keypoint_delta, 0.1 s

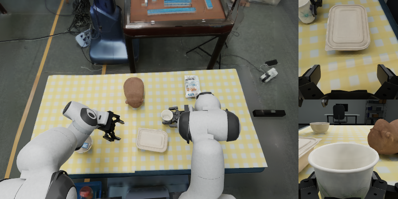R 83 1102 431, -98 17 2, 2 0 100, 61. L -171 994 309, 64 77 -10, -15 0 -99, 85. Camera 1147, -1 89 45, 100 1 0

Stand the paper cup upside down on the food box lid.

R502452500501511497497486504 L500500500501500504499500495
